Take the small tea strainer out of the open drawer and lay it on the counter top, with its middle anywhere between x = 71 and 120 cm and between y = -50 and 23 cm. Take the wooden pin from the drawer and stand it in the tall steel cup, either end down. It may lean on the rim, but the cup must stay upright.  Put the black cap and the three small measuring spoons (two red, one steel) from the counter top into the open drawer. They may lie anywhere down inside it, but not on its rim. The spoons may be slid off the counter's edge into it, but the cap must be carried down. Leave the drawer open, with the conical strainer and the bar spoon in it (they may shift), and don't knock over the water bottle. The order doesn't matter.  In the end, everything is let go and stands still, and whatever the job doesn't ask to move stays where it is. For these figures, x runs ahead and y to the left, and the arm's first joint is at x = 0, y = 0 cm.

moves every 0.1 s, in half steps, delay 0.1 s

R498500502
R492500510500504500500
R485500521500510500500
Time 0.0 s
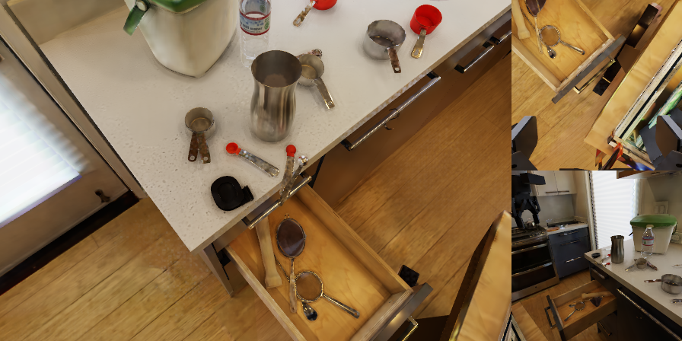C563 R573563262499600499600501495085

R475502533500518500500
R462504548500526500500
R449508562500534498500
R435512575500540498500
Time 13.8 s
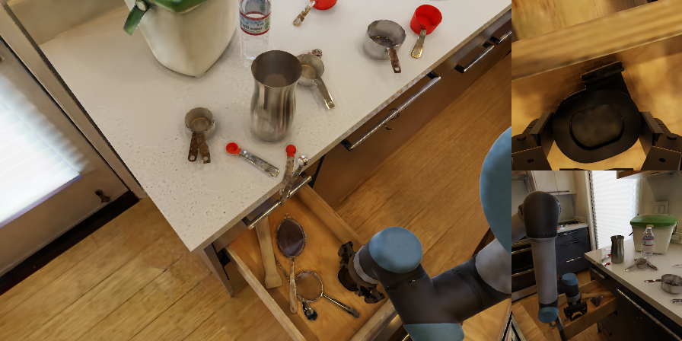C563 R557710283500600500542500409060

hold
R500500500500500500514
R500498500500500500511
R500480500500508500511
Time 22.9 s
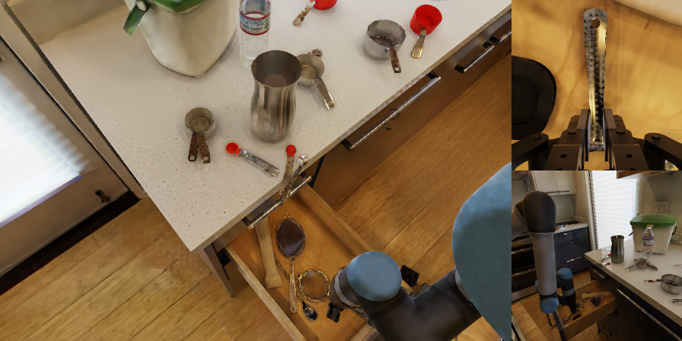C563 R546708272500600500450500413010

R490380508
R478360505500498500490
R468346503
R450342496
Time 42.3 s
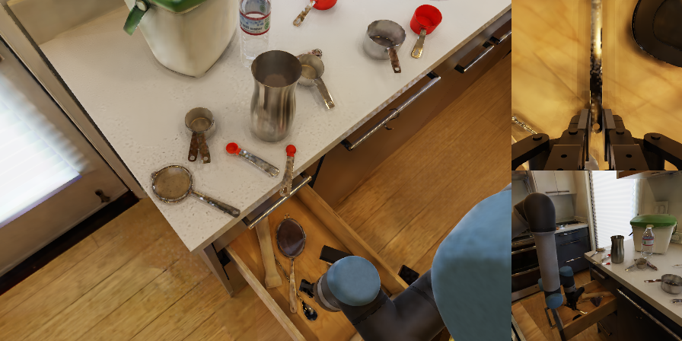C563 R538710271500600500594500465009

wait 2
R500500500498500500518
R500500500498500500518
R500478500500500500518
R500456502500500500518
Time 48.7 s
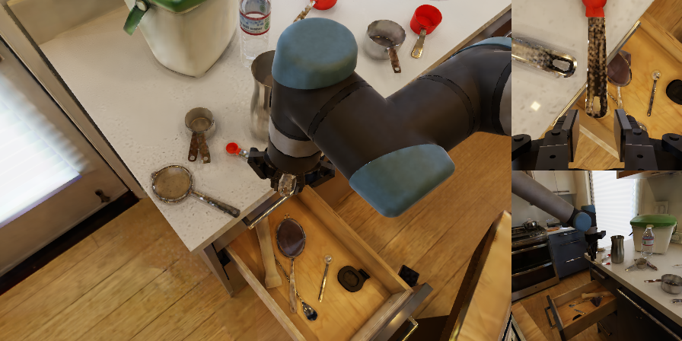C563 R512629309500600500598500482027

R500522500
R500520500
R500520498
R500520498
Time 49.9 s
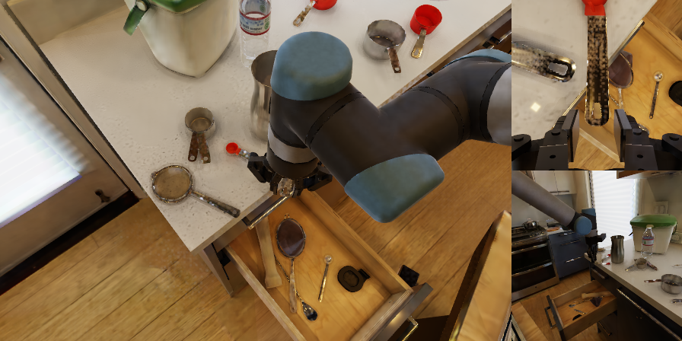C563 R511633309500600500598500481027

R500518498
R500518500
R500514500
R500512500
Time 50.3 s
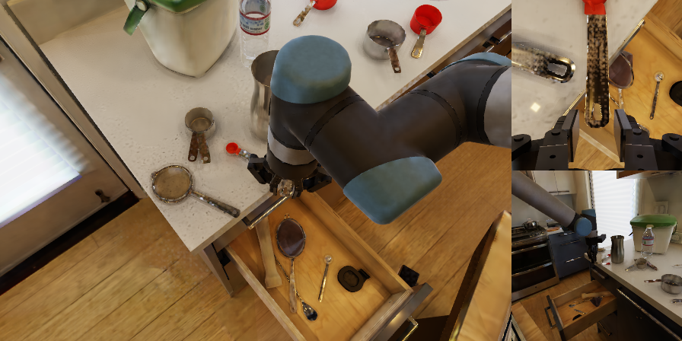C563 R511634309500600500598500481027

R500510498
R500510498
R500508498
R500506500
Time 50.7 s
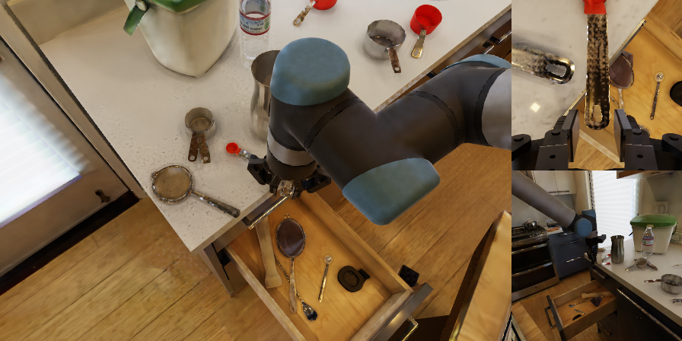C563 R511635309500600500598500481027

hold
hold
hold
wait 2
R502500500500502500473
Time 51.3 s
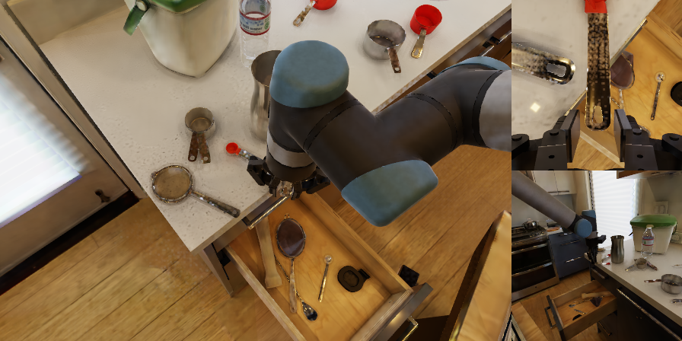C563 R511635309500600500598500481027

R502500500500502500473
R502500500500502500473
hold
R502498500500502498482
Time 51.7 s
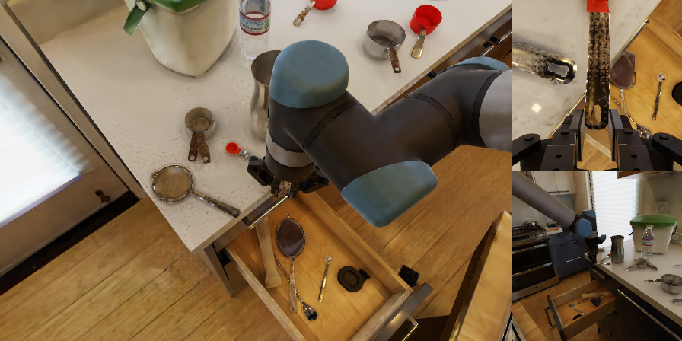C563 R511635309500600500598501481018

R500496500500500498482
R500496500500500498482
hold
hold
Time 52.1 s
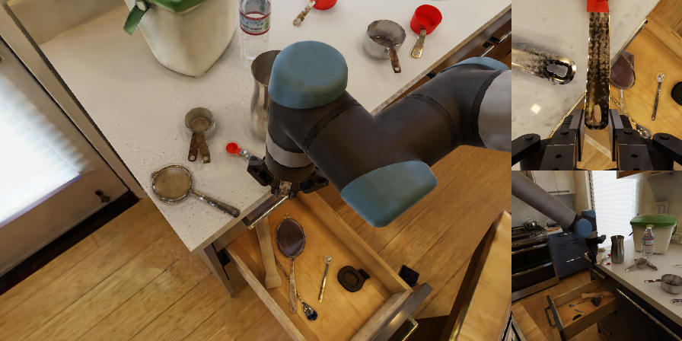C563 R511635309500600500598500480018

hold
hold
hold
R504474494500504500490
R508452490500508500490
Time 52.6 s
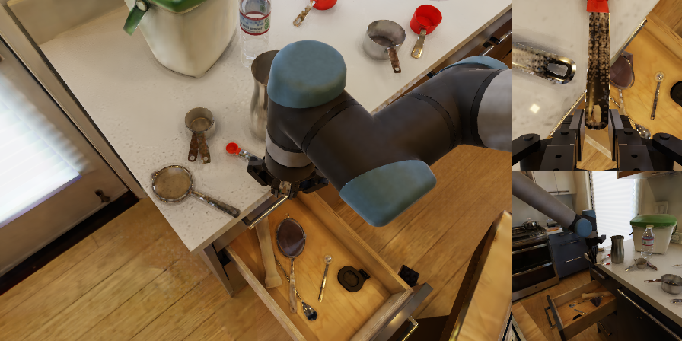C563 R511635309501600500598499481018

R525434469500524502490
R540422448500538502490
R555420432500550502490
R565420419500558500490
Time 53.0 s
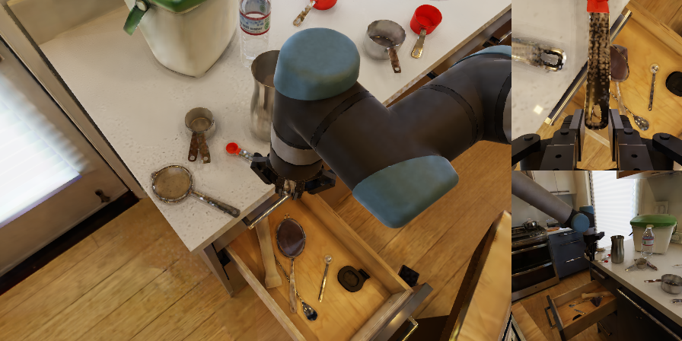C563 R513629305500600500596500473018

R568422413500562500490
R572422411500564500490
R572424411500564500490
R572426413500562500490
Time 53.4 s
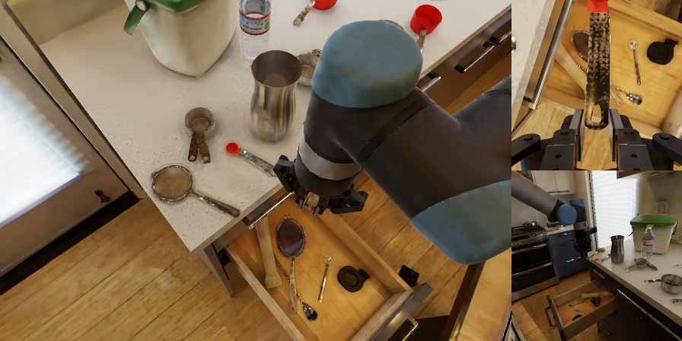C563 R521619295500600500586499450018

R555444434500548500490
R538462456500532500490
R523478475500518502490
R513490487500510502490
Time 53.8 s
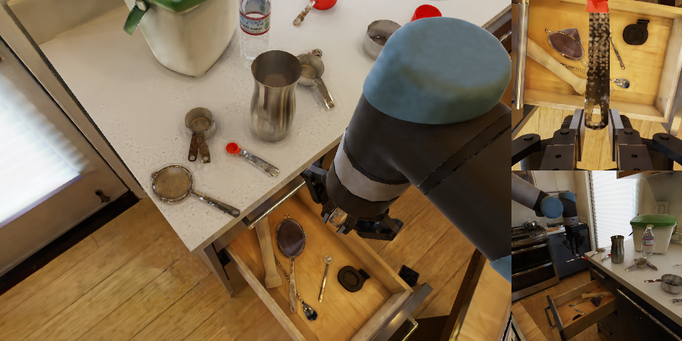C563 R527612287501600500574499433018

R508494496
R506496498
hold
hold
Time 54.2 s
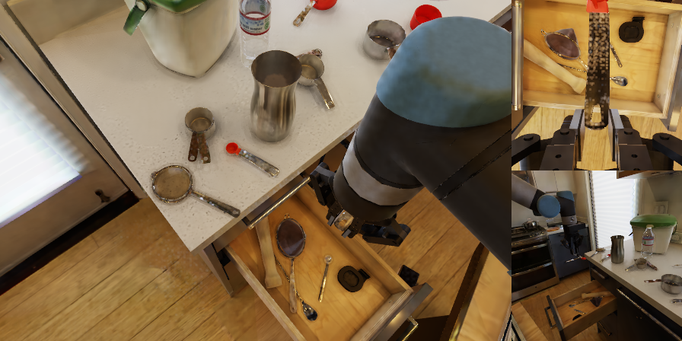C563 R528611286500600499572500431018

hold
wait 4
R496510502
R494532508500504498490
R491568514500510498490
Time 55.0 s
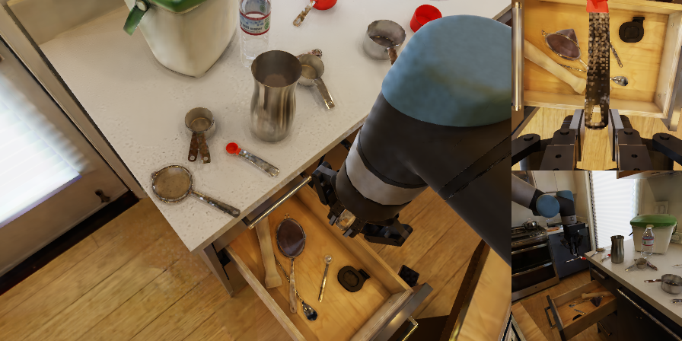C563 R529611286500600500572500430018

R487612519500518498490
R485656521500524500490
R487698517500532500490
R492732506500536500490
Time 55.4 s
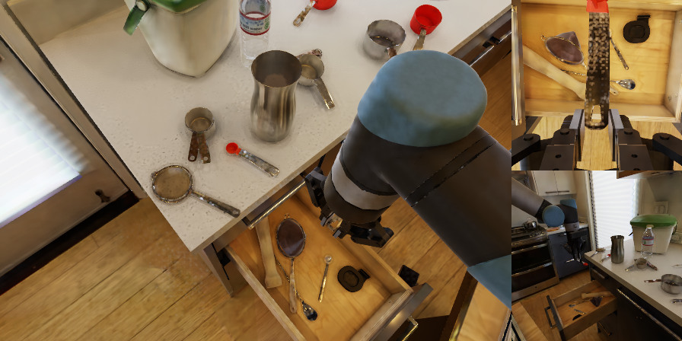C563 R527622288500600500567500426018

R502758494500542500490
R505704488500534498490
R515714473500536498490
R526722459498538498490
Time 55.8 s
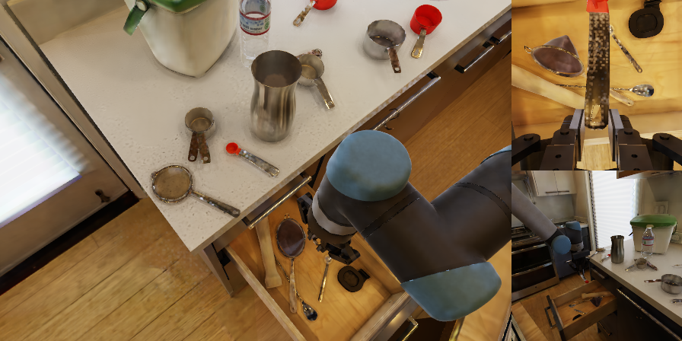C563 R527650289500600500555501416018

R538738440498542500490
R549746424498544500490
R541688434500534500490
R549678426500534500490
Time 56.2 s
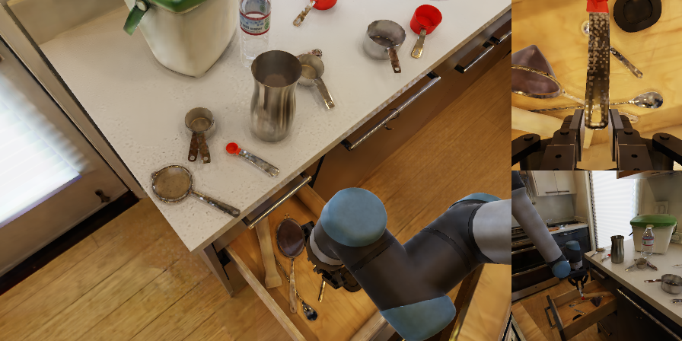C563 R530677284500600500540500409018

R555662420500534498490
R558656413498534498490
R558642411498532498490
R553618420498528500490
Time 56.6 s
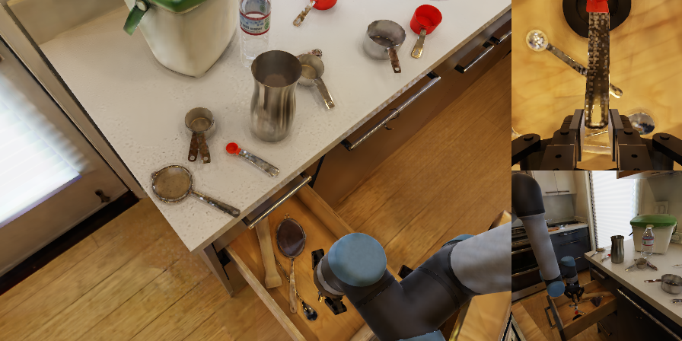C563 R536697275500600500527500404018

R541586436500520500490
R528556457500514500490
R519532473500508500490
R511518484
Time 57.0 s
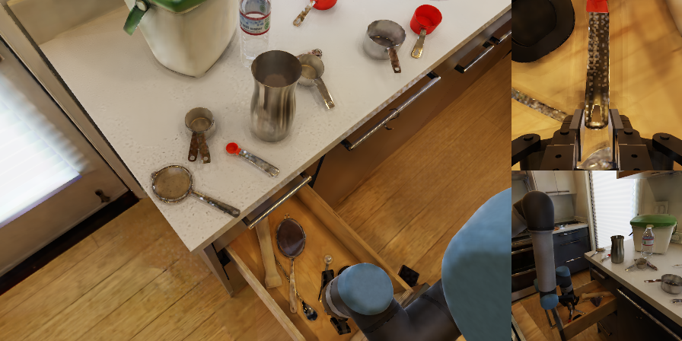C563 R541708268500600500518500402018

R506510490
R504506494
R504504496
R504504496
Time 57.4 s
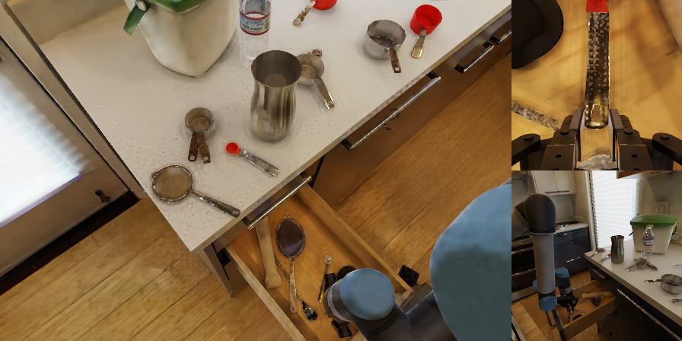C563 R542709266499600501517501401018

R502502496
hold
hold
hold
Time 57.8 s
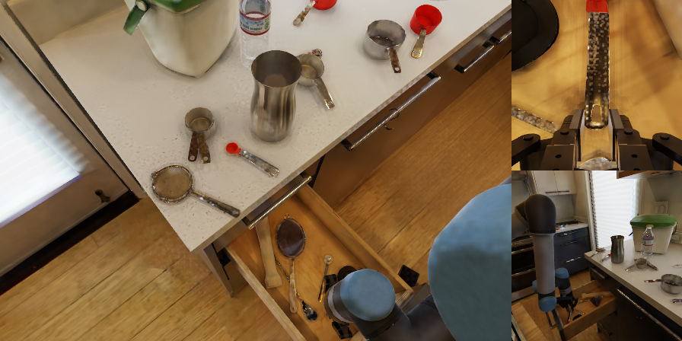C563 R542710266500600500516500401018

hold
R500500500500500500514
R500498500500500500514
R498478502500500498514
R498456502500500498514
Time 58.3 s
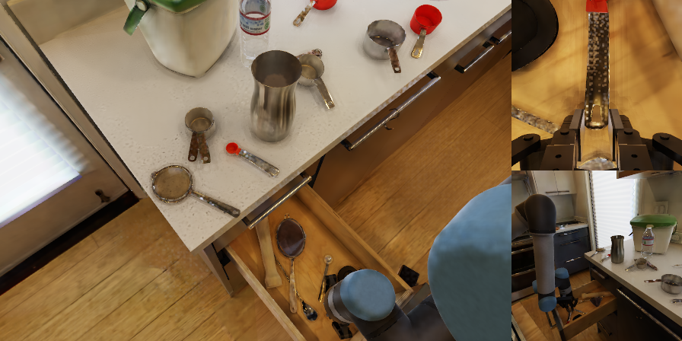C563 R542710266500600500516500401018

R488418510500502496508
R481386517500504492500
R471360523500506490500
R465342527501508488500
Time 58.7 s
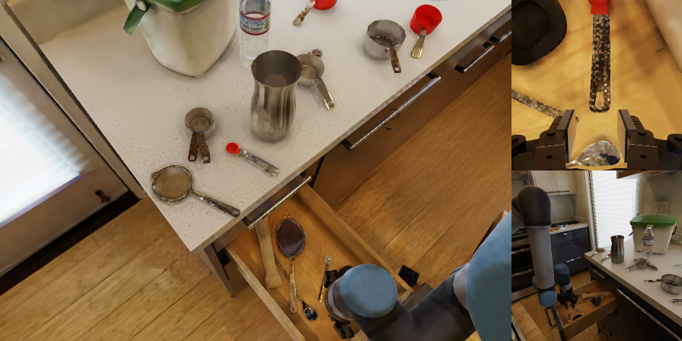C563 R541702267502600500516500401032

R461330530501508486500
R459324532501508484500
R467364525501506488500
R465362525501506488500
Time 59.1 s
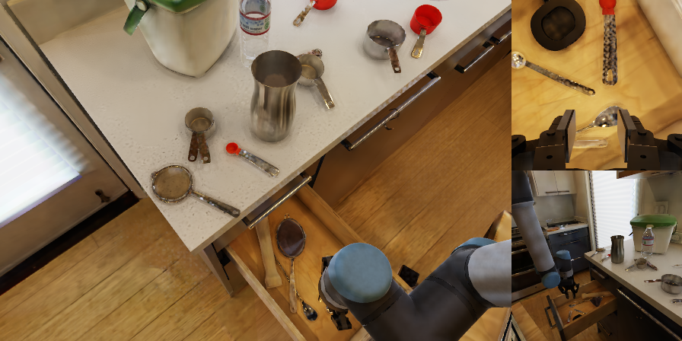C563 R537683270507600500512499401032

R463358528501508488500
R455348536501508486500
R450338544501510486500
R438338557501510484500
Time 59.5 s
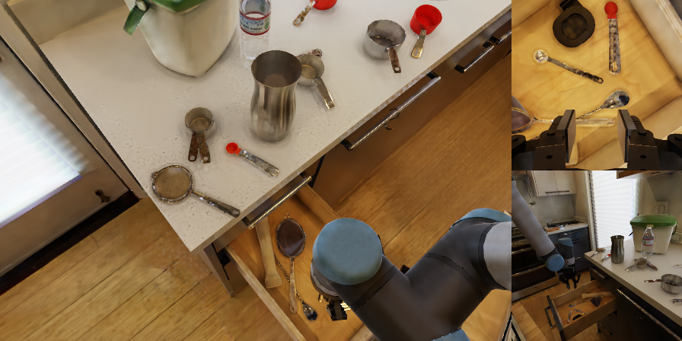C563 R533667274513599500509498400032

R450374546501506488500
R444378554501506488500
R435386567501506488500
R421386583501508486500
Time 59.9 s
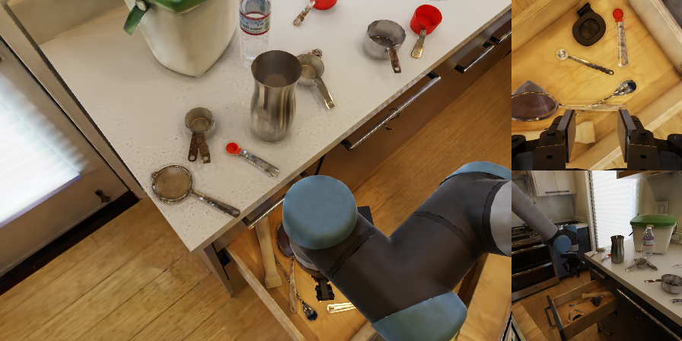C563 R526651280519598499505498400032

R410386596501508486500
R402388604503510486500
R400390608501510484500
R423418583501508488500
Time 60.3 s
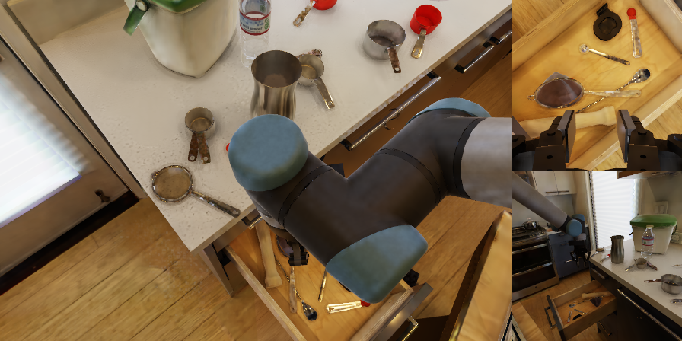C563 R516637291524597499502499400032

R421420583501508488500
R420420587501506488500
R412412596501508486500
R410410598501508486500
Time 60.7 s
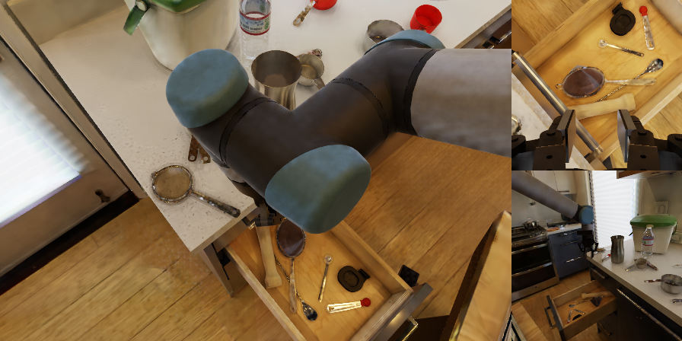C563 R506627302529596499498499400032

R412412596501508486500
R435434571500506490500
R456456546500504492500
R475474525
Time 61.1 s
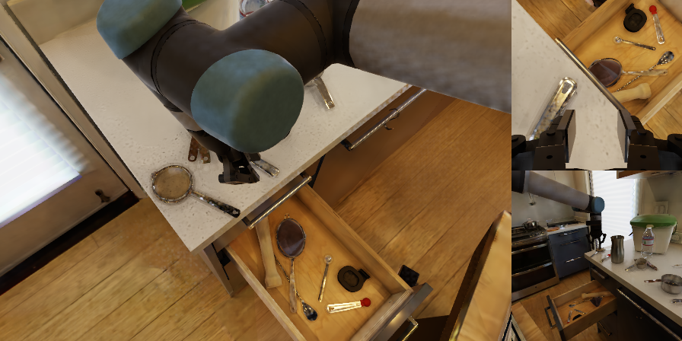C563 R496617313534594498495500400032

R486488511
R494494504
R496498502
hold
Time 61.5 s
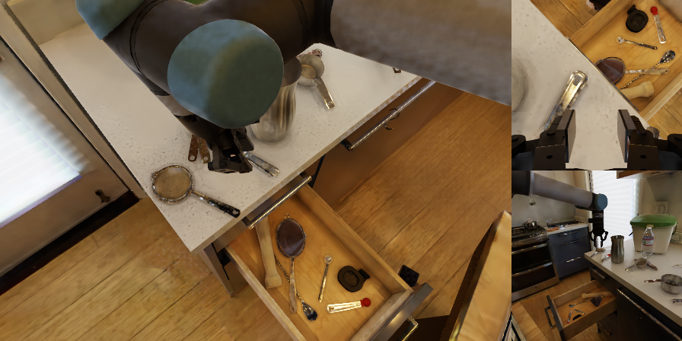C563 R494615315536593498494500400032

hold
R489512520
R469542567
R451574610
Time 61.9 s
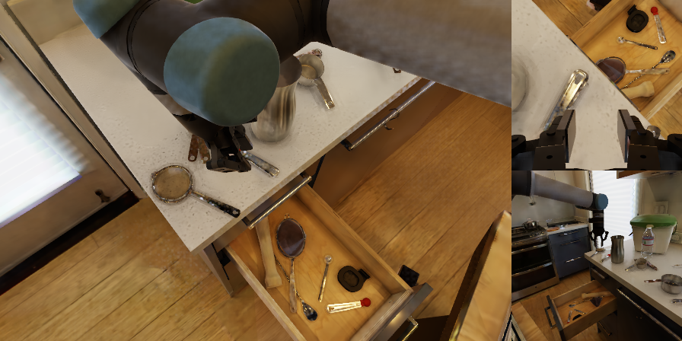C563 R493615316536593498494500400032

R451584620
R464570598
R479548565
R492528536
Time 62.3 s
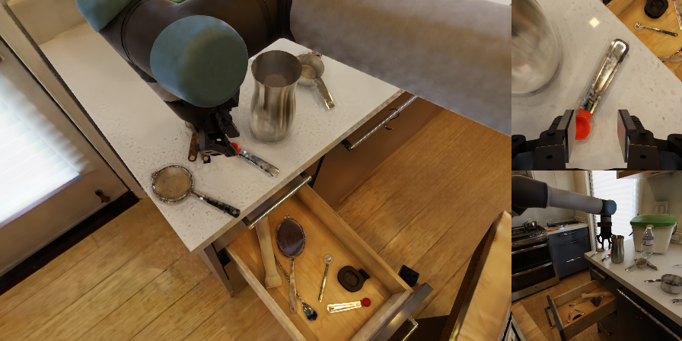C563 R487624328536593498494500400032

R499514520
R503506512
R504504508
R504502506
